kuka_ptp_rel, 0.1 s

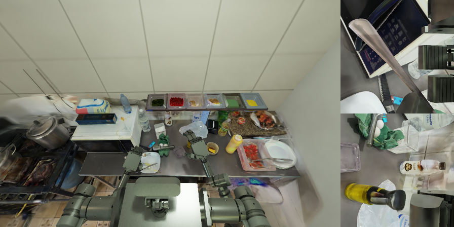R joints -116 92 -134 142 120 9 35, 405 -160 342, 44 45 -78, -90 18 -40, 120, tips -60 -30 152, -99 -164 147, -77 -188 143, -6 -90 63. L joints -74 -58 -44 126 -74 37 -78, 359 230 275, 44 14 -89, 89 8 45, 3, tips -57 98 110, -56 112 111, -27 120 111, -11 105 32. Camera -55 -61 1267, 64 3 -77, 2 -100 -3

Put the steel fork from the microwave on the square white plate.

R: GRIP(123.9)
L: PTP_REL {A1 -1.20, A2 -1.26, A3 -0.84, A4 -4.18, A5 2.33, A6 -2.06, A7 -3.51}
L: GRIP(2.2)
